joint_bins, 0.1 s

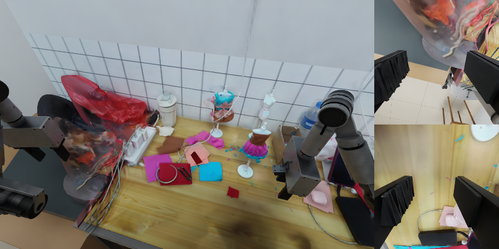R joints 137 -68 -90 -107 50 138 -26, 407 -310 109, -3 0 -100, 96 -27 -3, 53. L joints 38 83 -99 -111 -24 148 -33, 482 440 170, 8 0 -100, 1 -100 0, 72. Base. Camera 128 2 648, 73 0 -69, 0 -100 1

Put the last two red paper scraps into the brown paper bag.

125 127 124 124 133 128 129 187 128 128 128 128 128 128 128 255 128 128 128
